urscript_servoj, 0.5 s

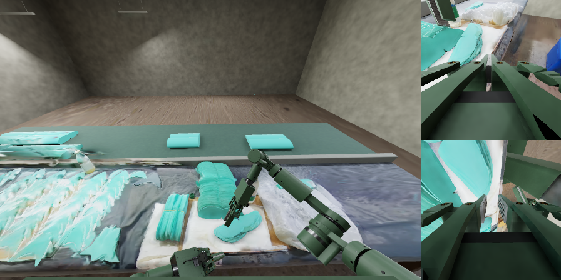R joints 152 -102 50 42 68 -101 -42, 438 -82 110, -42 46 -79, -88 0 47, 22. L joints -64 -89 155 -116 15 48 11, 316 -43 68, 34 -74 -57, -91 -42 0, 0. Torso joints 252. Base. Camera 107 -1 799, 83 0 -55, 0 -100 0
servoj([2.6443, -1.7749, 0.8803, 0.7278, 1.1842, -1.7639, -0.7243]) # right
rq_move(188) # right
servoj([-1.1095, -1.5604, 2.6988, -2.0195, 0.2585, 0.8311, 0.1941]) # left
rq_move(255) # left
set_torso([0.252])
set_base([0.000, 0.000, 0.0000])

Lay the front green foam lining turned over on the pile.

rq_move(190) # right
set_base([0.025, 0.005, 0.0004])
